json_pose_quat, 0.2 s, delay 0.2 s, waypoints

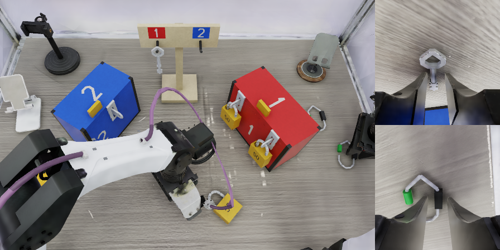R 305 -486 17, 25 -8 -97, -34 -94 -1, 27. L 255 40 12, 3 2 -100, -55 84 0, 26. Camera 5 0 720, 48 -2 -88, -1 -100 2
{"right": {"position": [0.305, -0.486, 0.017], "rotation": [0.018, 0.977, -0.170, 0.129], "gripper": 0.027}, "left": {"position": [0.255, 0.040, 0.012], "rotation": [0.019, -0.285, 0.958, 0.007], "gripper": 0.026}}

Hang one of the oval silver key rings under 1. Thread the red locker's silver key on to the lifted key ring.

{"right": {"position": [0.304, -0.486, 0.016], "gripper": 0.000}, "left": {"position": [0.255, 0.039, 0.011], "rotation": [0.020, -0.287, 0.958, 0.005], "gripper": 0.000}}
